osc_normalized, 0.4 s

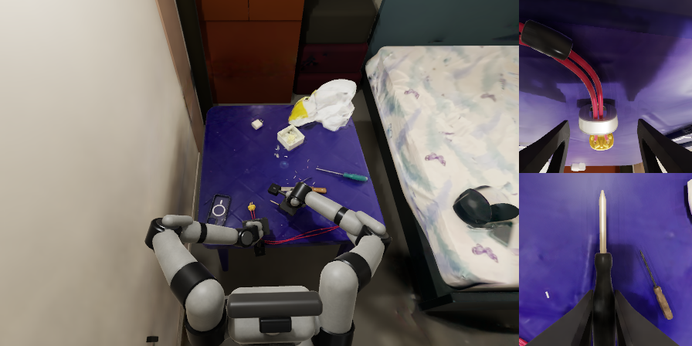R 458 -108 50, 14 17 -98, 83 -55 2, 17. L 389 33 32, 49 8 -87, -16 99 0, 55. Camera -81 36 1211, 53 -2 -85, -3 -100 1

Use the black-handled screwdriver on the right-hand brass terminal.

[-0.030, -0.074, -0.041, 0.048, -0.018, -0.144, 1.00, 0.014, 0.009, -0.041, 0.000, 0.000, 0.000, -0.25]
